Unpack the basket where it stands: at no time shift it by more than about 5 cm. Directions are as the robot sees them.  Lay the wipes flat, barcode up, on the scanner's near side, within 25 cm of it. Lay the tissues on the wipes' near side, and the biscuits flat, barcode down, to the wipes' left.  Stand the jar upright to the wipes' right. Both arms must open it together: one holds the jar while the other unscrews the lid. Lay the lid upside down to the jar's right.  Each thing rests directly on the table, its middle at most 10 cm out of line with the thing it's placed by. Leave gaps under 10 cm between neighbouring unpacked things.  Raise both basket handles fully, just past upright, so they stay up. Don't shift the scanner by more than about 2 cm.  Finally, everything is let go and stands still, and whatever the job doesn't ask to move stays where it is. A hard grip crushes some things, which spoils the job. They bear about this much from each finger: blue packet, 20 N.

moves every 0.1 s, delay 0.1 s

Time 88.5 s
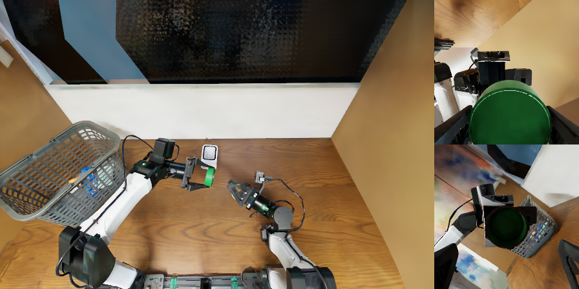C550 R511652330415476547509582557096 L495651335596528499518440578066

R490497501501498500500
R481495502501497500500
R475493507
R475490514
R477486519505503499500
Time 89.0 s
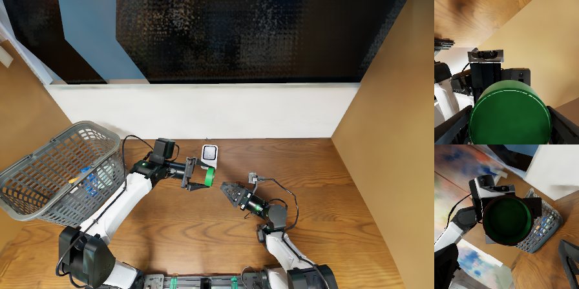C550 R504653329413478543505584554096 L495651335596528499518440578066

R480487520505504499500
R483488521504506499500
R485489520504506499500
R492489516505506499500
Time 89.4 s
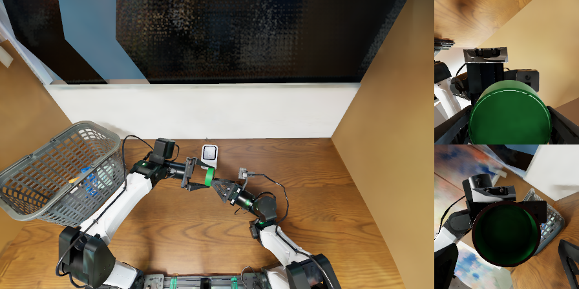C550 R496652333413478545507584554096 L495651335596528499518440578066

R497491512504504499500
R500492508503503499500
R499492507503502499500
R499492505503501499500
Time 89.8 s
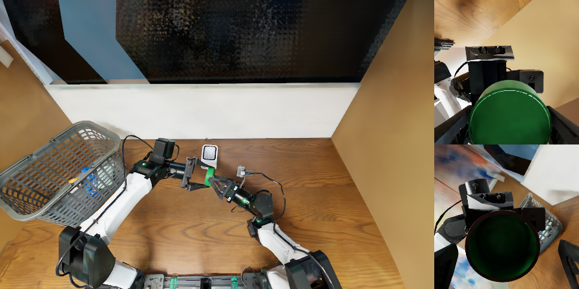C550 R495652335415478547509583555096 L495651335596528499518440578066

R499491505504500500500
R499494503
R499498502
R500497500
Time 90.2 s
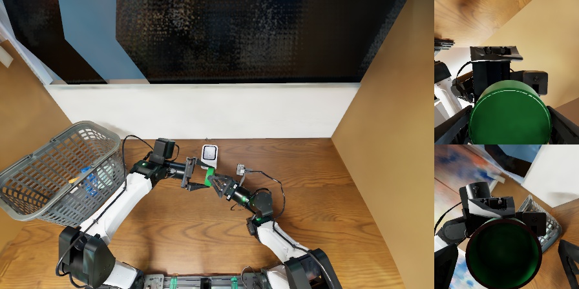C550 R495650336415477547509582556096 L495651335596528499518440578066

R500497500
hold
hold
R500500499500500499491
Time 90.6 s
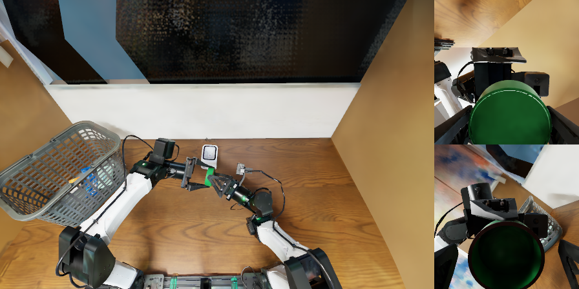C550 R495649336415477547509582557096 L495651335596528499518440578066

R500500499500500499491
R500500499500500500482
R500499499500500500482
R500500499500500500482
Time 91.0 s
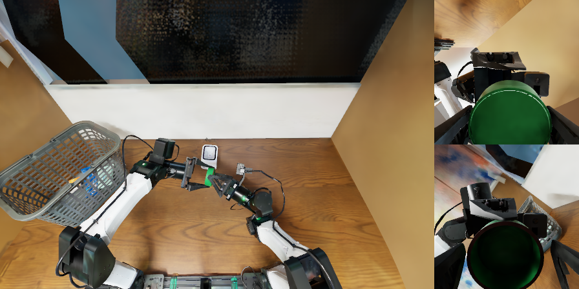C550 R495650336415477547510581557073 L495651335596528499518440578066

R500499499500500500482
R500500499500500500482
R500500499500500500482
R500500499500500500491
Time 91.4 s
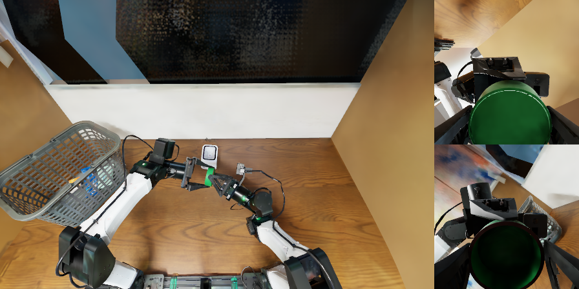C550 R495650336415477547510581557067 L495651335596528499518440578066

R500500499500500500491
R500500499500500500491
hold
hold
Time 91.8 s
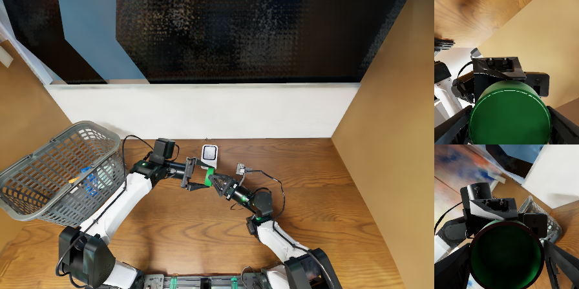C550 R495650336415477547510581557067 L495651335596528499518440578066

hold
L500500500500500500532
L500500500500500500532
L500500500500500500518
hold
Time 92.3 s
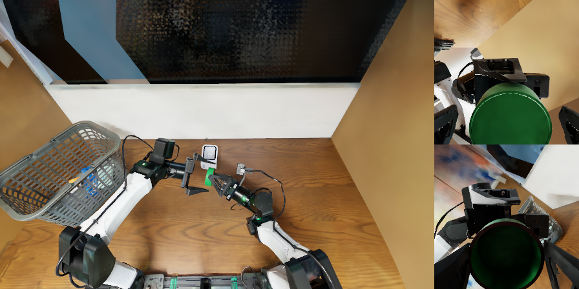C550 R495649336415477547510581558067 L495651335596528499518440578097

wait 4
L489498502
L479497504
L468492507
L464485510506502497500
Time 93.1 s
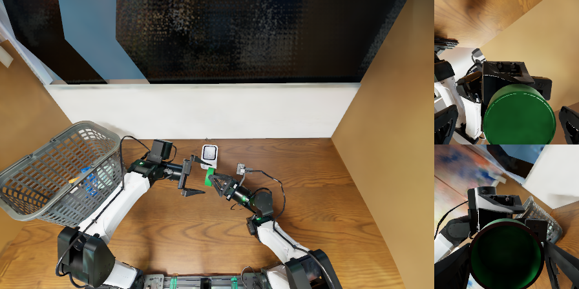C550 R495649336415477547510581558067 L489652334595531499518446582097

L457485513512500500500
L451486517518499504500
R506511506497503495490 L439486521527495513500
R513520512494506491490 L429490525533493521500
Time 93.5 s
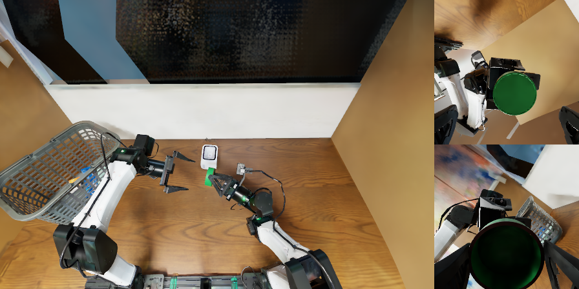C550 R495650336415478547510582557067 L475649336594535503517446582097

R523527517494510485490 L420494525534491529500
R531526519496512481490 L416498524532491533500
R536526520498513477490 L414500522528492536500
R538522521500512475490 L413501520524492537500
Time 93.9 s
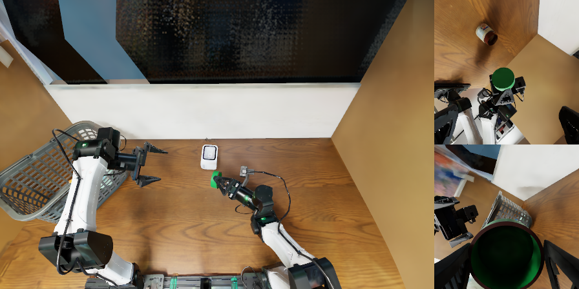C550 R502666342419504558531588537067 L449644342579553529525428565097

R543519522501511473490 L412501519521493538500
R546520524500511471490 L411501518518494538500
R552523525498511468490 L410501517514494538500
R556527526496510466490 L409502515511495537500
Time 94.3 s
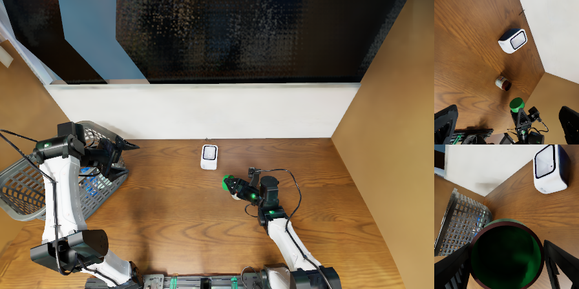C550 R517681347433539564561577517067 L417642348548570553548429551097

R562532525492509463490 L409505515508496536500
R565533524490507462490 L408506515507497536500
R566533522488504461490 L409513515503498534500
R567534520486503461490 L410519513500499532500
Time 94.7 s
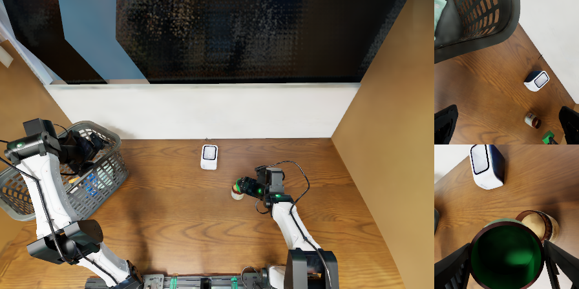C550 R535696352458571556586552498067 L389643353518577562568445549097

R563539517485501462490 L414530512496500528500
R559542516483500463490 L417538510493501526500
R548542512484499469490 L422547508490502523500
R539539510486498473490 L425551506488502521500
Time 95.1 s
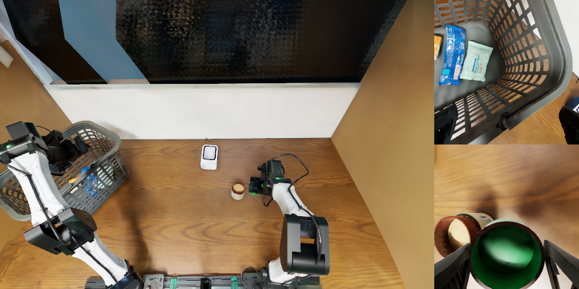C550 R549710356483590541597522493067 L366652356499581559578463551097

R527530508492499482490 L430556504486503519500
R518523508496500488490 L433560502485504519500
R510517509500500493490 L438564499484505518500
R506517508500500496490 L443568495482506518500
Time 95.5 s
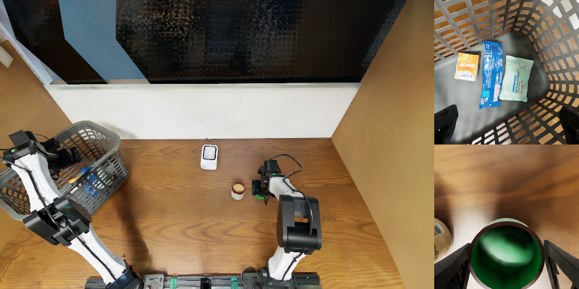C550 R556721357499595531600504493067 L344671359486586549584484551097

R504519504 L452570491480506515500
R503521501 L459573488479506512500
R502516499 L468561487482505510500
R501512496 L474550487485503508500
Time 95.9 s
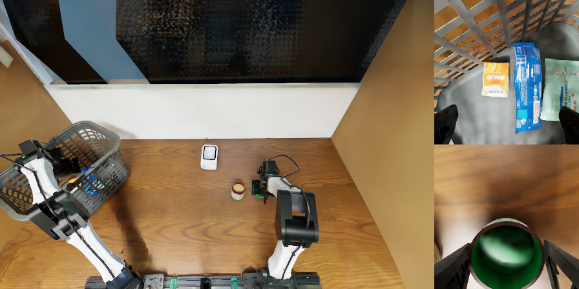C550 R557726360501595532600502493067 L329692359475590536589507545097

R501507497 L483531489489502505500
R501506497 L489519491492500503500
R501506497 L493513493495499501500
R501506497 L494510494496499501500
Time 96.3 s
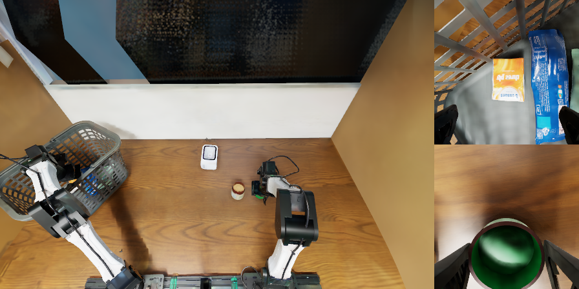C550 R557727359501595532600501493067 L327697357472591530590513542097

R501505497 L495510495497499500500
R501504498 L495510495497499500500
L496509496
L497506497
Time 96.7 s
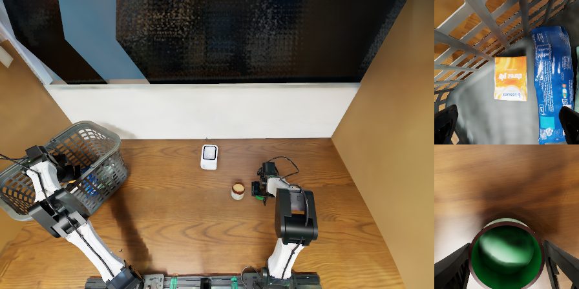C550 R557728359501595531600501493067 L326699356472592528589515542097

L498502498
hold
hold
hold
R500500500500500500531 L497512502500500500475
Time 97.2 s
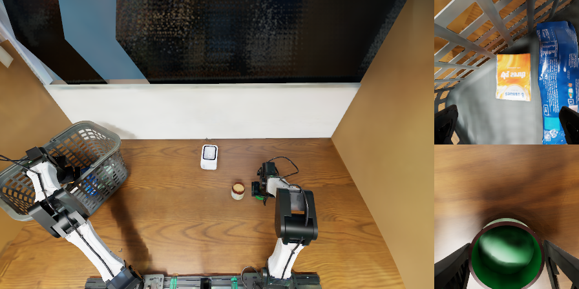C550 R557728359501595531600501493067 L325700356472592527589515543097

R500500500500500500531 L494525504500500500475
R500500500500500500518 L494535503500500499488
L497543499498500498500
R500482497 L499538499498500497500
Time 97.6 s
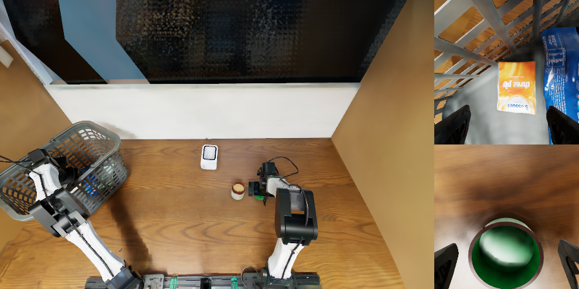C550 R557728359501595531600501493096 L322707358470591529589516543072

R500465495 L501529500
R500452497 L501524501
R501439510509500499500 L500522501
R502450516510500499500 L501523501
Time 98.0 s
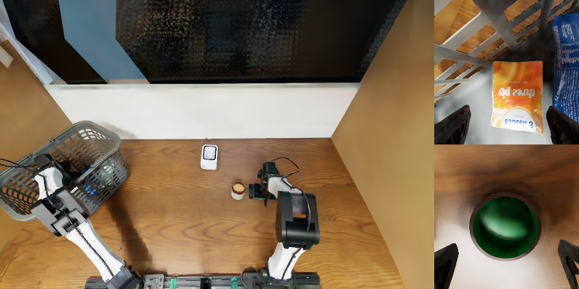C550 R557724353501597524600501493096 L321714358470591528589516543072

R502467513508500499500 L501525500
R501480509505500500500 L503519499
R501483507504500500500 L503513498
R501483507504500500500 L503508499
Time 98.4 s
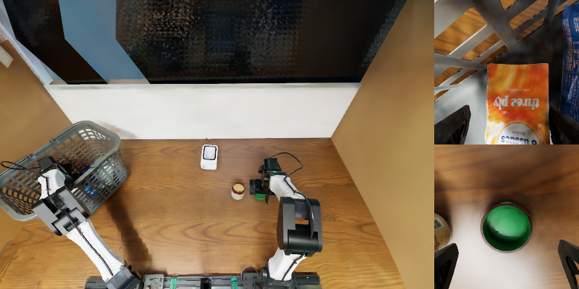C550 R557718355501596528600501493096 L321719358471592528589515543072

R501482507504500500500 L503506499
R501483508505500500500 L503506500
R501487506504500500500 L503506500
R500493503 L503505500
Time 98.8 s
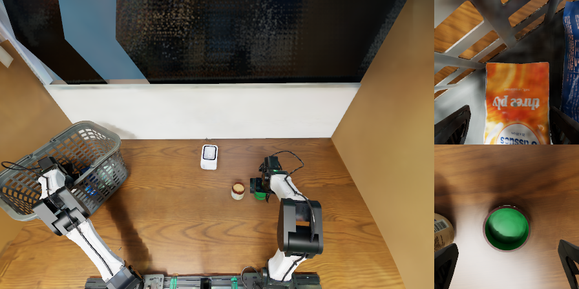C550 R557715356501595530600501493096 L321719358471592528589515543072

L502504500
L502503500
hold
hold
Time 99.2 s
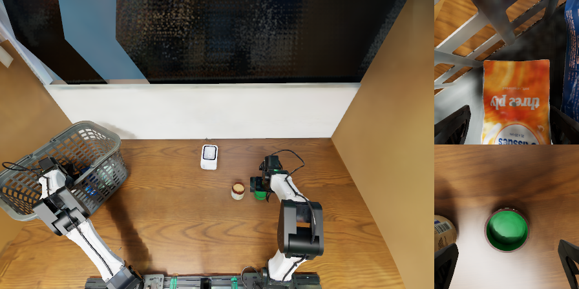C550 R557713357501595531600501493096 L321720358471592527589515543072

hold
hold
L500499501500500500493
L500500501500500500493
L500499501500500500486
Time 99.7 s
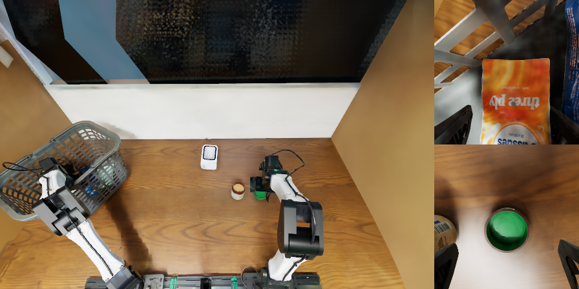C550 R557713357501595531600501493096 L321720358471592527589515543066

L500499501500500500486
L500498501500500501486
L500498501501500501486
L500498501500500501486
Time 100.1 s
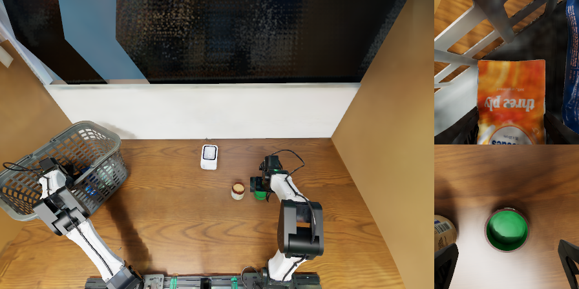C550 R557713357501595531600501493096 L321721358471592527589515543051

L500498500500500500486
L500498500500500500493
L500498500500500500493
L500498500500500500493
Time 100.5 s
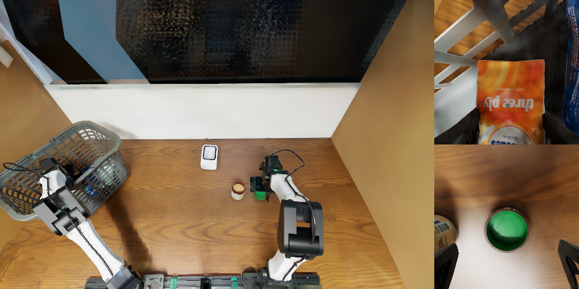C550 R557713357501595531600501493096 L321721358471592527589515543049

L500498500
L500498500
L500498500
L500498500
L500498500
L500498501
L500498501
L499498501
L499498501
L499498501
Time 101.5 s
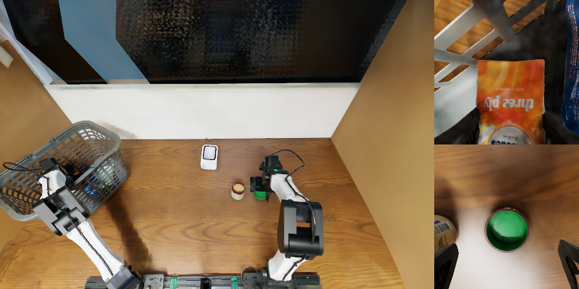C550 R557713357501595531600501493096 L322721358472592527589515543049

L499498501
L499498501
L500484500
L501469499
L503452500502501502490
L504440502504502504490
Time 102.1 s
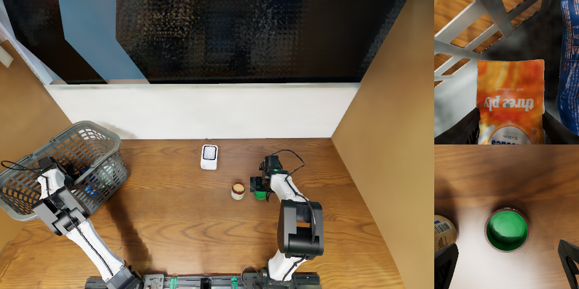C550 R557713357501595531600501493096 L323717356474594524589514543049

L512423503506506506490
L518405506509510508490
L527394510511514510490
L535393513513517511490
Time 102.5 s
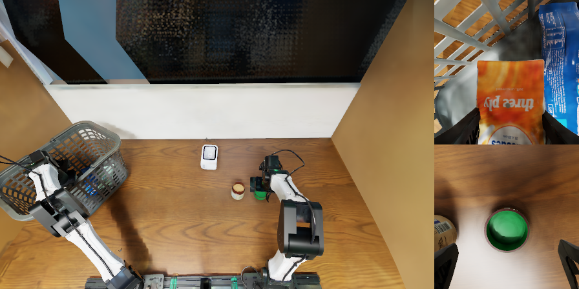C550 R557713357501595531600501493096 L327698355473593527591515538049

L544401511513519510490
L549408508512520509490
L555416503511521509490
L559420502510522509490
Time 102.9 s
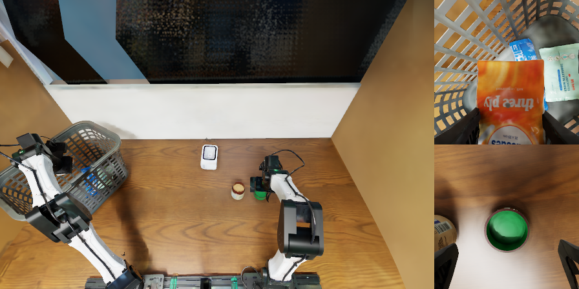C550 R557713357501595531600501493096 L338674357471587539595520526049

L567429498509523508490
L573438495508525508490
L580455491505526506490
L585469488502527505490
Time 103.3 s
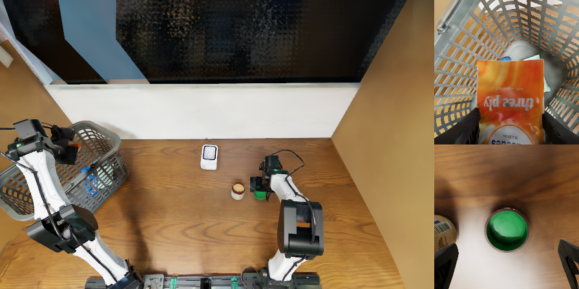C550 R557713357501595531600501493096 L358651358473580553596528507049

L588488486499528503490
L588501485497529502490
L586514483495529501490
L584521482494529501490
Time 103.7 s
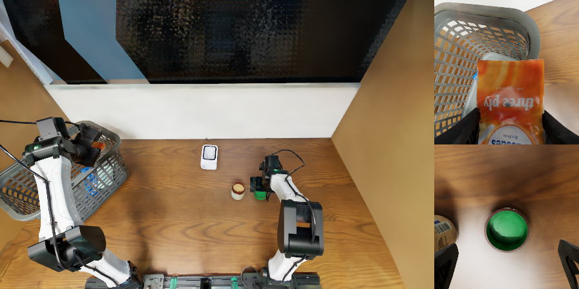C550 R557713357501595531600501493096 L385647355486580558593531479049

L582527481494528501490
L580530481495527501490
L577533480495527501490
L574536478495526500490
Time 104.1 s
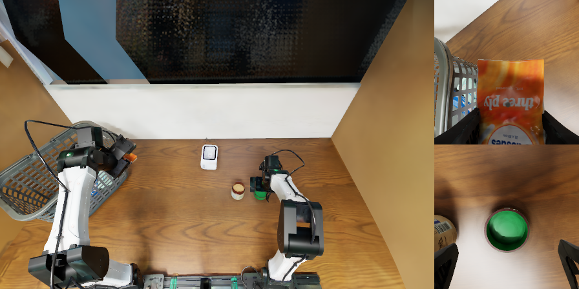C550 R557713357501595531600501493096 L413656350503585552582528450049

L572538477495526500490
L571540476495525500490
L570542474496525500490
L568543472496525499490
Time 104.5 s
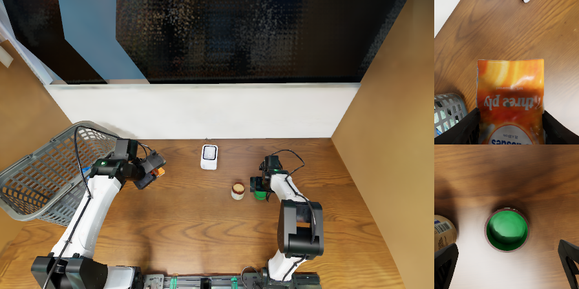C550 R557713357501595531600501493096 L437669345516589543563524427049

L565545470495524499490
L565545470495524499490
L564548468495524499490
L563553468494523499490
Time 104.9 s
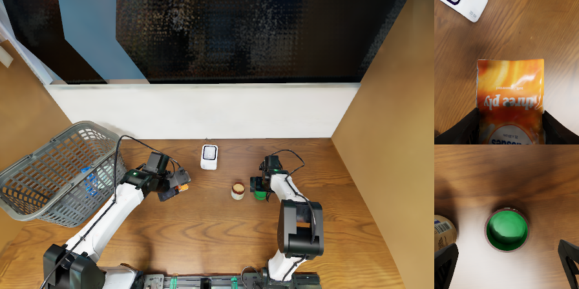C550 R557713357501595531600501493096 L460683339527590535541522411049

L560559466493522500490
L557562465493522501490
L550560465494520501490
L544558467494517500490
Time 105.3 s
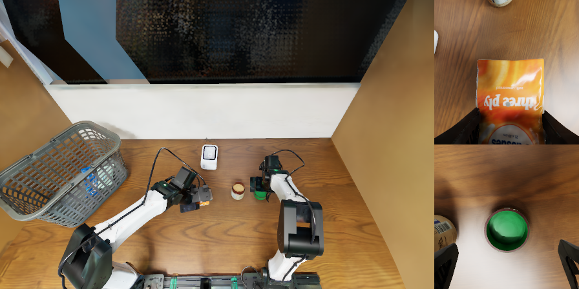C550 R557713357501595531600501493096 L484702331535591523515519403049

L531550472495513500490
L521543477495510501490
L510535483496506501490
L505531487496504500490
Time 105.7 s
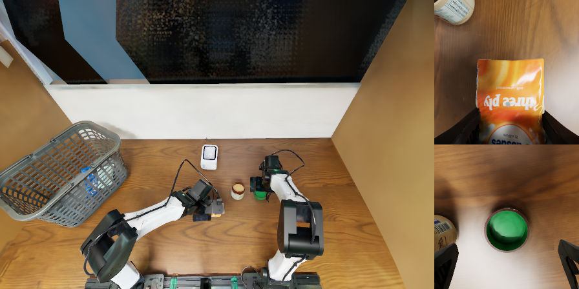C550 R557713357501595531600501493096 L493714327537591518505518402049

L501529488496503501490
L500529488496502501490
L500528488497502501490
L500528488497502501490
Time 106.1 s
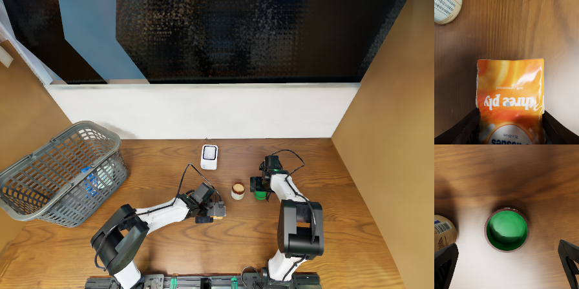C550 R557713357501595531600501493096 L495720327537591518504518402049

L499521488497502501490
L497515488496502501490
L497510489497501500490
L498509489497501500490
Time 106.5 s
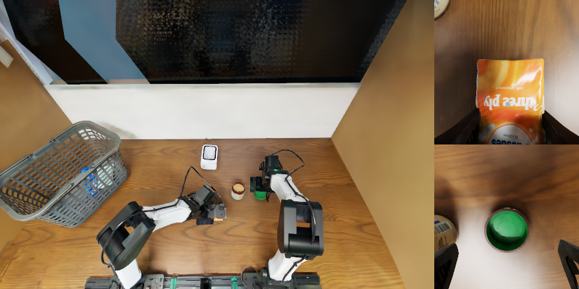C550 R557713357501595531600501493096 L495724327537591517503517402049

L497509489497501500490
L497509489497501500490
L498507490
L500504494
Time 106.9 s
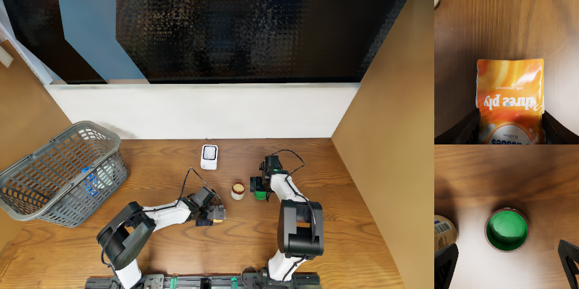C550 R557713357501595531600501493096 L494726325537592515502516401049

L501502497
hold
hold
hold
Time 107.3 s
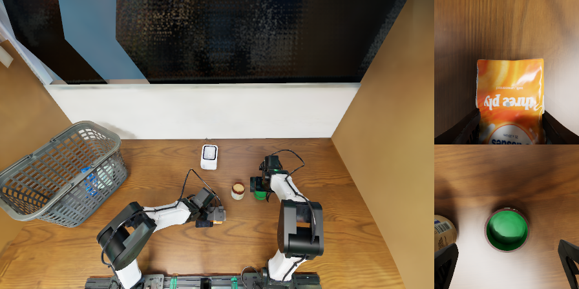C550 R557713357501595531600501493096 L495726324537592515502515401049

hold
L499500499500500501540
L499500500500500501540
L499500500500500500532
L499500500500500500511
